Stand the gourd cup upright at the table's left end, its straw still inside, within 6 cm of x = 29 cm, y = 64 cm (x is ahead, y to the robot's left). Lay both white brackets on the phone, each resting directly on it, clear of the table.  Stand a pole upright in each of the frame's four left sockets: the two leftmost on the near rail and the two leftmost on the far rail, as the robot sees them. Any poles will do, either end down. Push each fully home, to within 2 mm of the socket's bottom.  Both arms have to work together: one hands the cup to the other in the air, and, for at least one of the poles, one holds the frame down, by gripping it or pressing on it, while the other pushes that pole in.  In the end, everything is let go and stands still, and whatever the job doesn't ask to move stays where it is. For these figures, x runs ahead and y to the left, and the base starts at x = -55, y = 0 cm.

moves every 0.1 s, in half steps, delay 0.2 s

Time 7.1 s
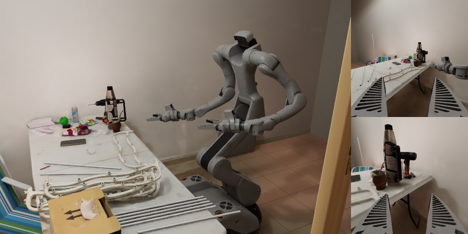C521 R446716832408521534535501594104e601661802 L544681695413513548548500587119e687640688 E500533

B521507494
B521507494
B521507494
B521507494
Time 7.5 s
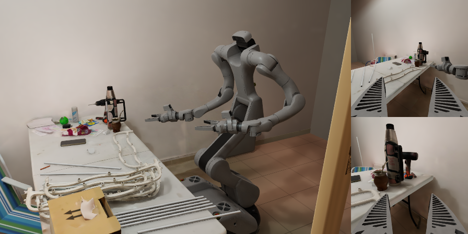C521 R444716831408521534535501593104e598661799 L540681692414513549549500587119e683640684 E500533

B521507495
B520507495
B520507495
B520507494
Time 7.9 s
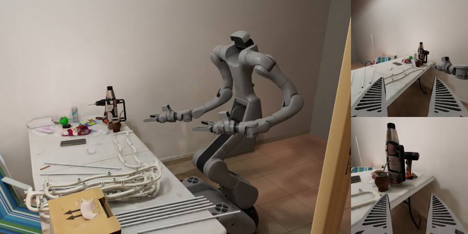C521 R441716829409521535536501593104e595661795 L536681689414513550550500586119e678640680 E500533

B521507494
B521508494
B521508494
B521508494
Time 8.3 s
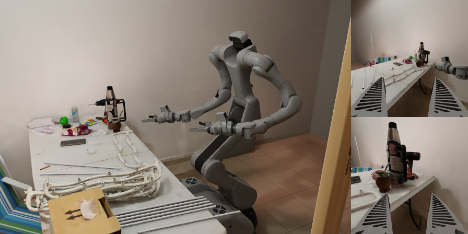C521 R438716827409521536537501593104e592661791 L532681686415513551551500586119e674640675 E500533

B521507495
B521507495
B521507495
B521507494
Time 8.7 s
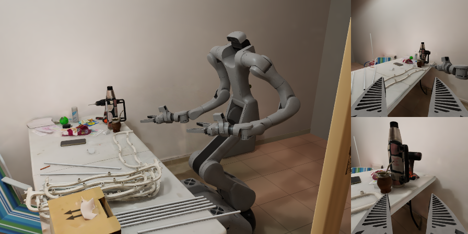C521 R435716824410521537538501592104e589661787 L528681683415513552552500585119e670640670 E500533

B520507494
B520507494
B520507495
B520507495
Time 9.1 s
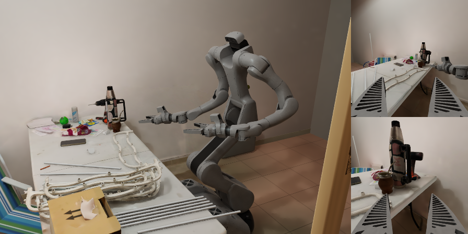C521 R432716822410521539540501592104e585661783 L523681680416513553553500585119e665640665 E500533

B521508495
B521508495
B521508494
B521507494
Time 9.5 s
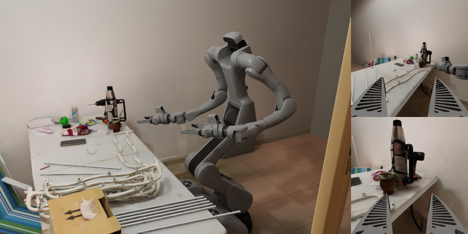C521 R430716820411521539541501591104e582661780 L519681677416513554554500584119e660640661 E500533

B521507494
B521507495
B521507495
B521507495
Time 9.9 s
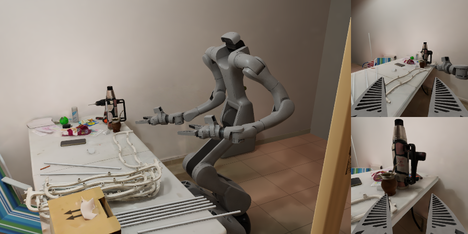C521 R427716818411521540542501591104e579661776 L514681674417513554555500584119e656640656 E500533

B520507494
B520507494
B520508495
B520508495
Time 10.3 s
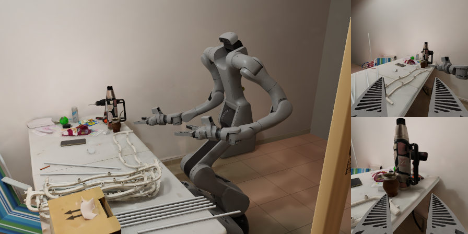C521 R424716816411521541543501590104e576661773 L510681671418513555556500583119e651640652 E500533

B521508495
B521507494
B521507494
B521507494
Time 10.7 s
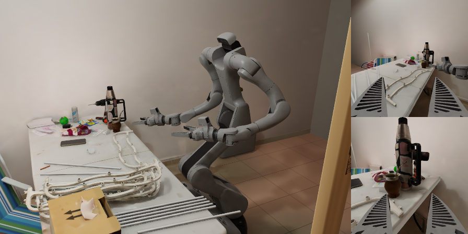C521 R421716814412521542544501590104e572661769 L506681668418513556557500582119e647640648 E500533

B521507495
B521507495
B521507495
B520508494
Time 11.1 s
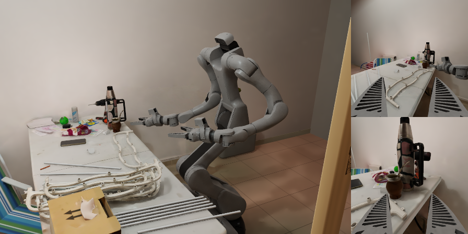C521 R419716813412521543544501590104e569661766 L502681666419513557558500582119e643640644 E500533

B520508494
B520508494
B521507494
B521507495
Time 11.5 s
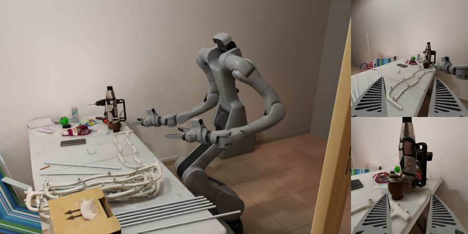C521 R416716811413521544546501589104e566661762 L497681663420513558559500581119e637640639 E500533

B521507495
B521507495
B521507494
B520507494
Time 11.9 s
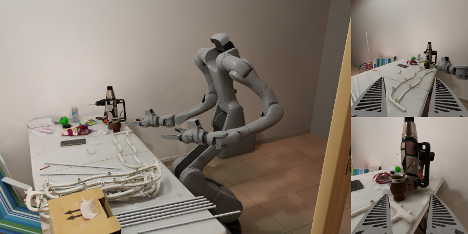C521 R413716809413521545546501589104e562661759 L492681660420513559559500580119e633640635 E500533

B520508494
B520508495
B520508495
B521507495
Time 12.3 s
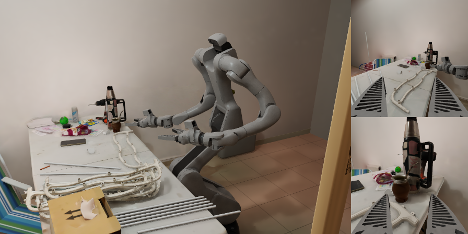C521 R410716807414521546547501588104e559661755 L488681657421513560560500580119e628640631 E500533

B521507494
B521507494
B521507494
B521507495
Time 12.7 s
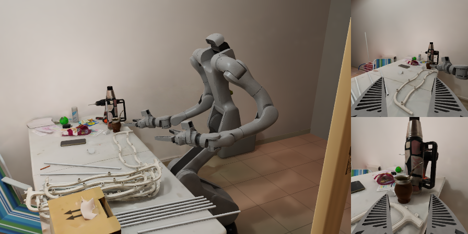C521 R407716806414521547548501588104e556661752 L484681655421513561561500579119e624640627 E500533

B520508495
B520508495
B520508494
B520507494
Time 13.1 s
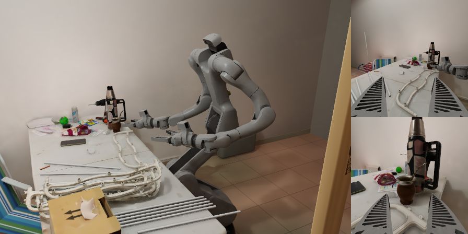C521 R404716804415521548549501587104e552661749 L479681653422513561562500579119e619640623 E500533

B521507494
B516506496
B511504498
B507503499
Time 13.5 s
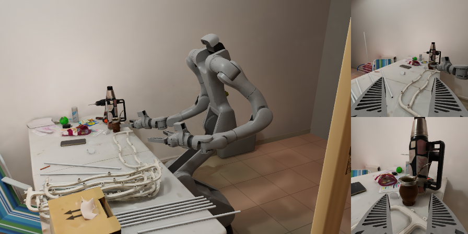C521 R402716802415521549550501587104e549661746 L475681650423513562563500578119e615640620 E500533

hold
hold
hold
hold
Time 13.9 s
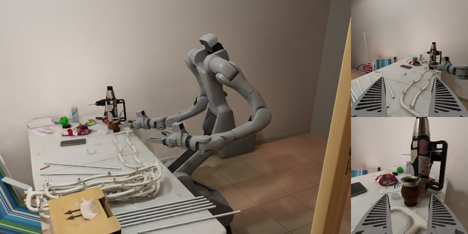C521 R400716802415521549550501587104e547662745 L474681649423513562563500578119e613640618 E500533

hold
R492504506
R486510512
R467516523
R454524532
R447524536
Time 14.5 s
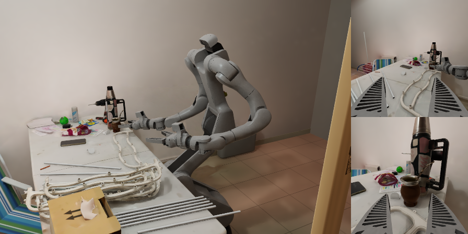C521 R397719805415521549550501586104e541663746 L474681649423513562563500578119e613640618 E500533

R445522535502500501500
R451514531
R456508526
R461506523
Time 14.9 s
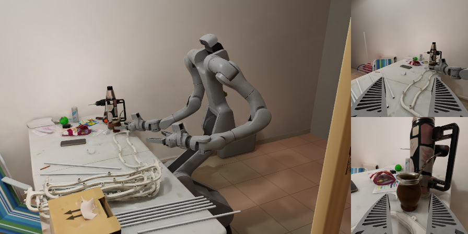C521 R388724811416521549550500586104e531664748 L474681649423513562563500578119e613640618 E500533

R462506521
R467502519
R472500514
R485500508
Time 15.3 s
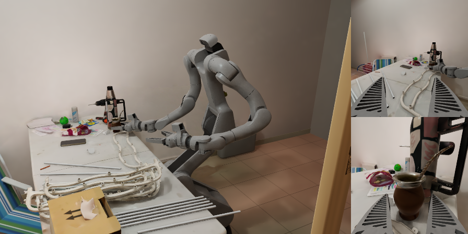C521 R381725815415521549550500587104e522664749 L474681649423513562563500578119e613640618 E500533

R492498504
hold
hold
hold
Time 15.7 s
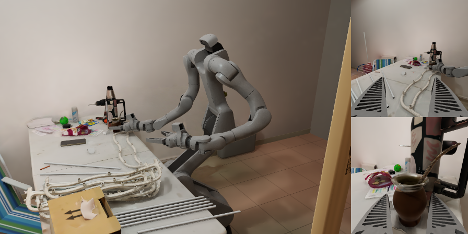C521 R379725816415521549550500586104e519664749 L474681649423513562563500578119e613640618 E500533

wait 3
R500500500500500500494
R500500500500500500494
R500500500500500500488
R500500500500500500488
R502500501500500500488
R500500500500500500488
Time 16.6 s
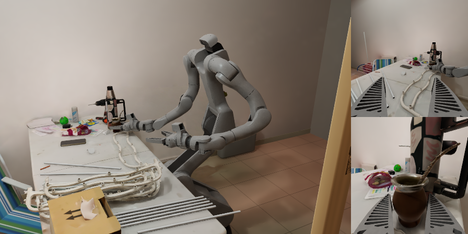C521 R379725816415521549550500586088e519664749 L474681649423513562563500578119e613640618 E500533

R500500500500500500488
R500500500500500500494
R500500500500500500494
R501492498500500500494
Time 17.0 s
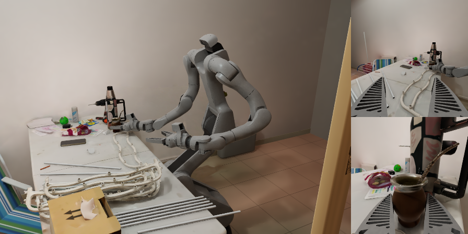C521 R379725816415521549550500586085e519664749 L474681649423513562563500578119e613640618 E500533

R503486497500500500504
R506470494
R509456490
R520440464500492500500
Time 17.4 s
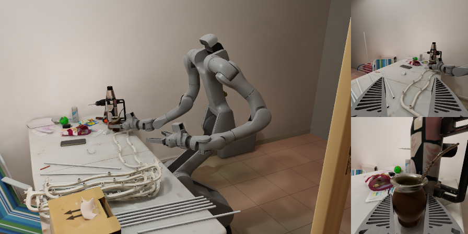C521 R379721816415520549550501586085e523664750 L474681649423513562563500578119e613640618 E500533

R533434443501486498500
R548458421501478498500
R555482404499470497500
R560496395499466496500
